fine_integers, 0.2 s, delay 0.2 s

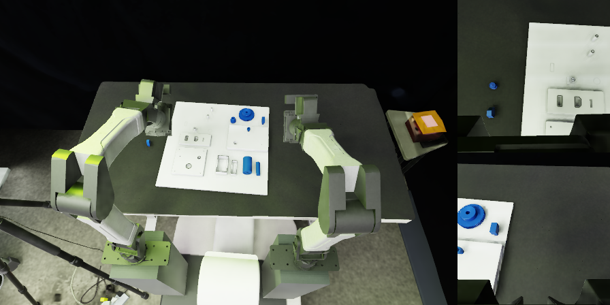R 377 -232 93, 69 2 -73, 4 -100 1, 29. L 363 201 113, 55 1 -84, 1 -100 0, 31. Camera -172 -42 878, 52 3 -85, 3 -100 -1
37683,-23245,9267,-29139,-601,-11618,2915,36260,20128,11265,-30053,-128,-8934,3072

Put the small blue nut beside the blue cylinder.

40174,-16264,7997,-28861,-2818,-10535,2902,36256,20130,11260,-30071,-108,-8914,3002
